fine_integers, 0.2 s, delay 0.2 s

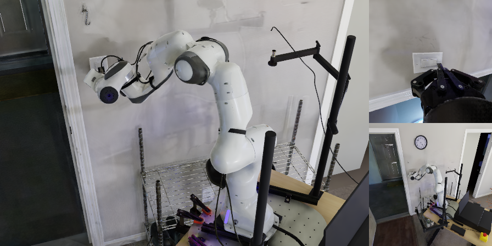R 777 -127 317, 72 -60 -34, -29 18 -94, 0. Camera -508 1083 1397, 45 -65 -61, -82 -57 0
77697,-12679,31742,-9997,20137,-14475,0

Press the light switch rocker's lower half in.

78750,-12341,32321,-9507,19843,-14795,31
